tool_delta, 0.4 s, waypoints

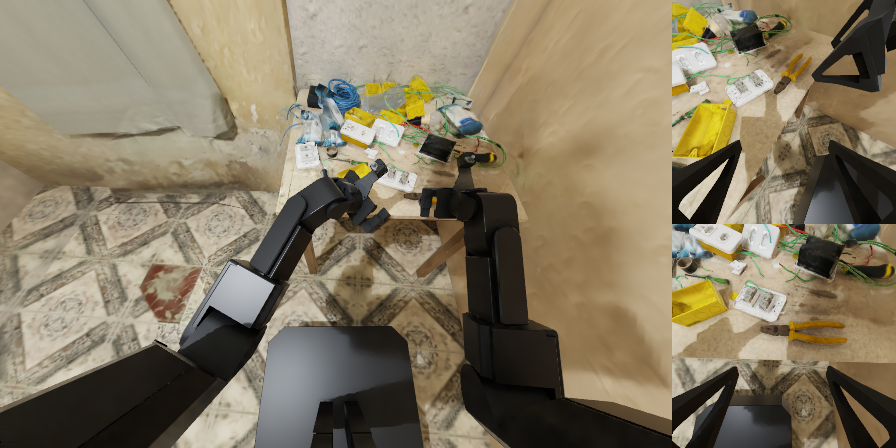R 275 437 329, 0 74 67, 100 0 0, 99. L 103 439 322, 68 61 39, 49 1 -87, 99. Base. Camera 552, 1 86 50, 100 -1 0

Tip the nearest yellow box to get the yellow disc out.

R500500500500499499499 L500500500501500500500 B518507500
